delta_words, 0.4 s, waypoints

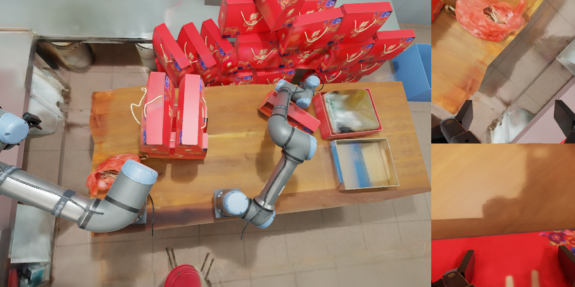R 723 1431 680, -3 100 -4, 85 0 -52, 88. L -598 940 254, 0 100 0, -72 0 -70, 88. Camera 1515, 13 96 25, 99 -13 0

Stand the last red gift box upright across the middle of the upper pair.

R right 2 down 8 away 1 tipaway 0 L tipaway 0
